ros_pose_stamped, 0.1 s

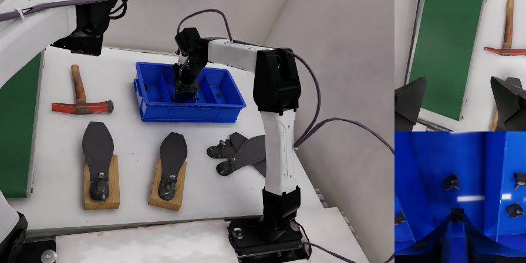R 465 -158 38, 33 -1 -94, -4 -100 0, 15. L 324 215 308, 76 32 -57, 19 -94 -27, 87. Camera -267 192 715, 61 -39 -69, -25 -92 30
right_pose: {position: {x: 0.4646, y: -0.1581, z: 0.0378}, orientation: {x: 0.985, y: -0.021, z: 0.170, w: 0.002}}
right_gripper: {position: 0.0147}
left_pose: {position: {x: 0.3236, y: 0.2151, z: 0.3079}, orientation: {x: -0.886, y: -0.028, z: -0.433, w: 0.166}}
left_gripper: {position: 0.0872}

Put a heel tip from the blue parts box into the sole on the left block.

right_pose: {position: {x: 0.4747, y: -0.1577, z: 0.1186}, orientation: {x: 0.967, y: -0.025, z: 0.251, w: -0.024}}
right_gripper: {position: 0.0000}
left_pose: {position: {x: 0.3236, y: 0.2152, z: 0.3081}, orientation: {x: -0.885, y: -0.028, z: -0.433, w: 0.166}}
